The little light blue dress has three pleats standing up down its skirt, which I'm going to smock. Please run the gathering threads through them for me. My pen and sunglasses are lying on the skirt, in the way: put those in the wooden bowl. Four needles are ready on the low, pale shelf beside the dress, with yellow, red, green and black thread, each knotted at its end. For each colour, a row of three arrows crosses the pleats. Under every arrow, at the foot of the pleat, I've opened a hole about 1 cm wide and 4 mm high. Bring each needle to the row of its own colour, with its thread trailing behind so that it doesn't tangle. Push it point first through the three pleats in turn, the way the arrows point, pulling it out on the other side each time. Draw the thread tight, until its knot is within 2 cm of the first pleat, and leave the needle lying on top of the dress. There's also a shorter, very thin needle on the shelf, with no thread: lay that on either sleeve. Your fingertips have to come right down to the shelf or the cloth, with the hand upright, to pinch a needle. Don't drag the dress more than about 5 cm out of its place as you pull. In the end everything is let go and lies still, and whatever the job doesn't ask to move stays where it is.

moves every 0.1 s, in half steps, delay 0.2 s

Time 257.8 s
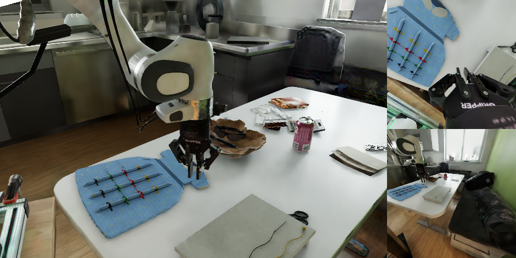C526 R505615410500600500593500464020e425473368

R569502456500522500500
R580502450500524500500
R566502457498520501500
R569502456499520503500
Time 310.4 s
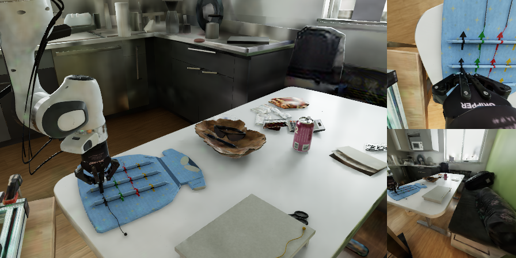C526 R432642431501600501589499545001e407477388

R495502503
R496498502498500501514
R497494499
R500490496498500501507
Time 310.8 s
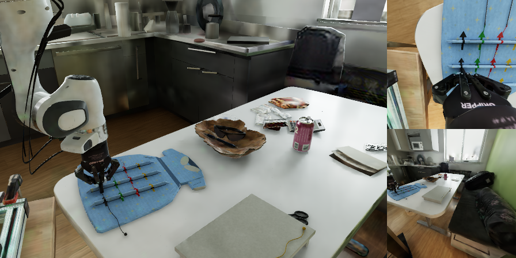C526 R432642431500600500589500545002e407477388

R501486490
R503472489500500500505
R505456488500500500510
R501446493501500502508
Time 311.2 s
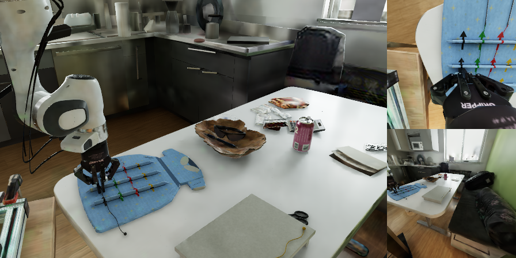C526 R432642431500600499589500545011e406477388

R493438499
R479446520
R469458535
R466472539
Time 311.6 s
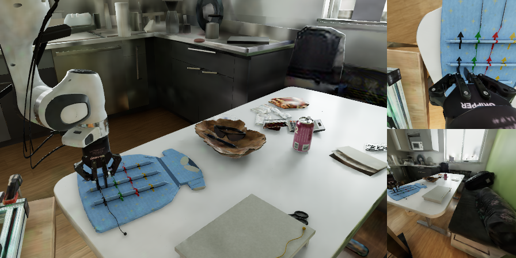C526 R433638432500600499590501545020e405475385

R474486537
R482496530
R493510517
R499520507
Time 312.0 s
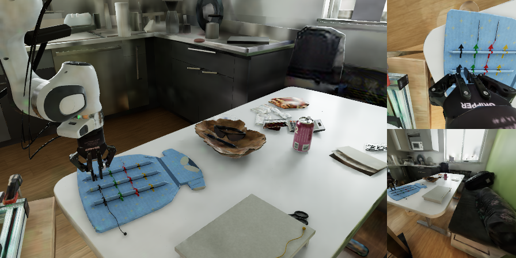C526 R428635438499600500589501545020e402474384

R501520502
R502520499
R504518500
R504516500
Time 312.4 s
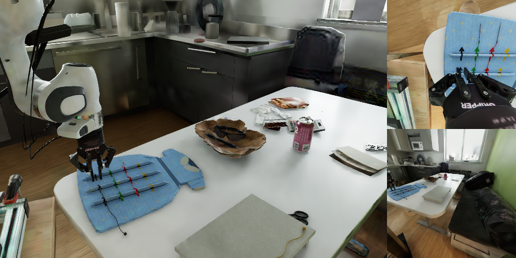C526 R427637439499600499589501545020e402475386

R508516498
R510516497
R508512498
R507506501
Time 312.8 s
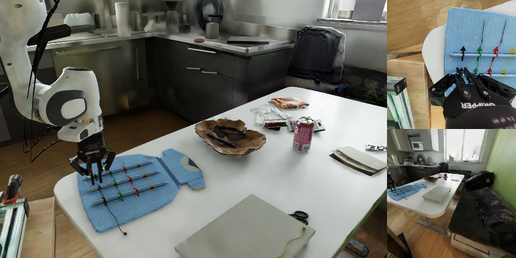C526 R427639438499600498589502545020e403477388

R506502503
R505498504
R505498504
R505498504
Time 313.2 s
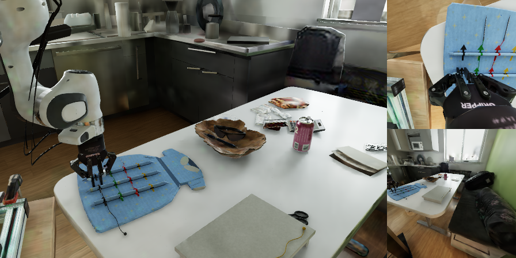C526 R428641438499600497590502545020e403478389

R505498502
R504498498
hold
hold
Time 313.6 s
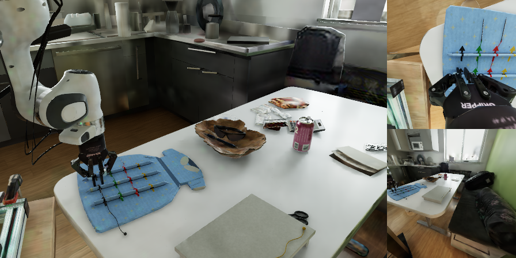C526 R428640439499600499590501544020e404478389

R498500496
R498500496
hold
hold
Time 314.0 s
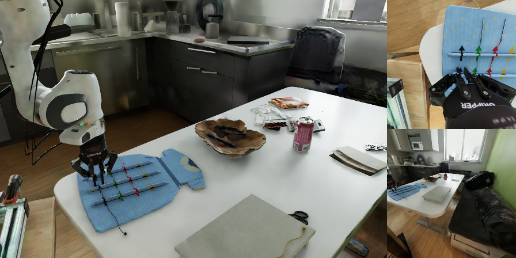C526 R428641438499600500589501545020e404478389

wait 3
R497504499
R497510499
R497510499
R499508498
R500506500
R500504500
